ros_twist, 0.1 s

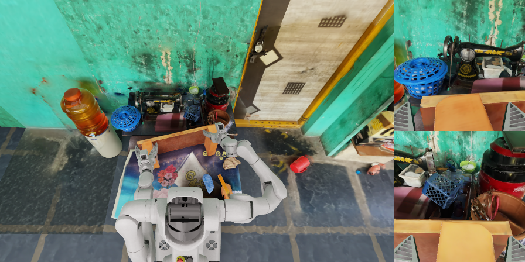R 583 -162 265, 72 22 -66, 28 -96 -1, 117. L 458 269 262, 89 17 -41, 18 -98 0, 118. Camera -163 -19 1507, 51 -3 -86, -1 -100 3

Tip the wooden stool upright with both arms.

right_twist: {linear: {x: 0.010, y: 0.023, z: -0.030}, angular: {x: 0.02, y: 0.02, z: 0.02}}
right_gripper: {position: 0.118}
left_twist: {linear: {x: 0.024, y: 0.010, z: -0.015}, angular: {x: 0.00, y: 0.00, z: 0.00}}
left_gripper: {position: 0.118}
